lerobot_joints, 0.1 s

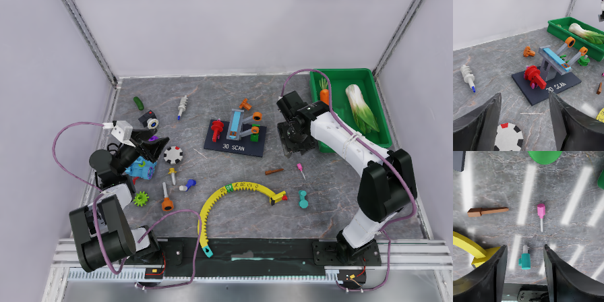R joints 28 97 79 -57 8 14, 299 -160 118, 27 -1 -96, 22 -97 7, 40. L joints 23 74 20 66 62 -19, 320 269 202, 76 -65 10, -65 -74 16, 55. Camera -149 24 948, 48 4 -88, 1 -100 -4
{"right_j1.pos": 27.7, "right_j2.pos": 97.5, "right_j3.pos": 79.0, "right_j4.pos": -57.2, "right_j5.pos": 7.9, "right_j6.pos": 13.6, "right_grip.pos": 49, "left_j1.pos": 23.2, "left_j2.pos": 73.7, "left_j3.pos": 19.7, "left_j4.pos": 65.8, "left_j5.pos": 62.3, "left_j6.pos": -19.1, "left_grip.pos": 67}

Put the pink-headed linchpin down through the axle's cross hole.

{"right_j1.pos": 23.6, "right_j2.pos": 91.9, "right_j3.pos": 66.7, "right_j4.pos": -49.6, "right_j5.pos": 3.2, "right_j6.pos": 7.8, "right_grip.pos": 49, "left_j1.pos": 26.7, "left_j2.pos": 71.0, "left_j3.pos": 14.1, "left_j4.pos": 75.3, "left_j5.pos": 63.5, "left_j6.pos": -17.3, "left_grip.pos": 67}
